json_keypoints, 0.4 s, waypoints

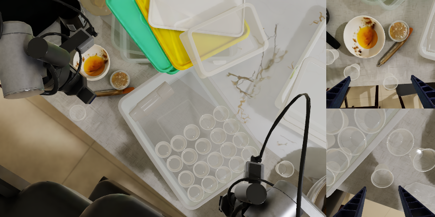R 201 -214 74, 0 0 -100, 34 -94 0, 56. L 263 299 139, 21 -4 -98, -17 -98 1, 103. Camera 194 7 965, 14 8 -99, 51 -86 0
{"right": {"points": [200.8, -213.8, 194.3, 187.8, -178.2, 74.3, 213.7, -249.7, 74.4]}, "left": {"points": [238.6, 303.8, 256.3, 252.7, 238.0, 139.4, 274.1, 359.5, 138.6]}}

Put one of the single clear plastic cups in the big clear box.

{"right": {"points": [201.0, -214.4, 158.8, 188.0, -179.2, 38.8, 213.5, -249.8, 38.8]}, "left": {"points": [239.3, 303.6, 256.8, 253.7, 237.6, 139.9, 274.8, 359.1, 139.0]}}
